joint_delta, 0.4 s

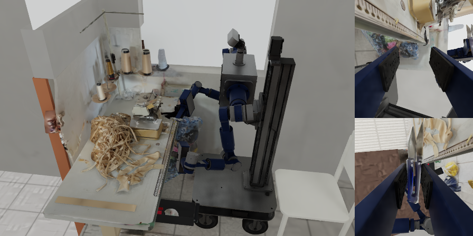R joints -101 106 68 -119 43 71 37, 319 107 188, 29 92 -26, -16 -22 -96, 18. L joints -79 -96 60 -124 -76 109 -7, 299 249 72, 28 -90 -34, -6 -37 93, 43. Camera 113 1616 1232, 12 -82 -56, -99 -14 0

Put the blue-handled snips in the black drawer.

R500500500500500500500482 L549464544520318442369499
